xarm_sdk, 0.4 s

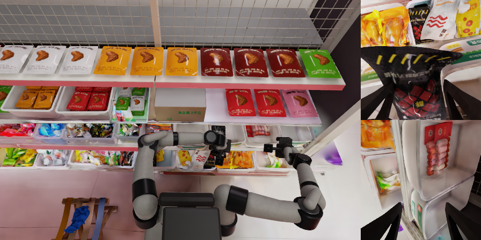R 383 -508 414, 62 0 -79, 79 0 62, 59. L 377 -183 386, 32 1 -95, 13 99 6, 66. Camera -156 21 1486, 54 1 -84, 3 -100 1
right.set_servo_cartesian([383.2, -508.1, 414.3, 141.9, 0.0, 90.1])
right.set_gripper_position(556)
left.set_servo_cartesian([377.5, -183.4, 385.6, 176.6, 18.4, 171.7])
left.set_gripper_position(619)

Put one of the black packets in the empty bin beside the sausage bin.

right.set_servo_cartesian([383.2, -508.1, 414.3, 141.9, 0.1, 90.1])
right.set_gripper_position(571)
left.set_servo_cartesian([403.4, -207.5, 391.2, 173.3, 19.2, 171.9])
left.set_gripper_position(561)
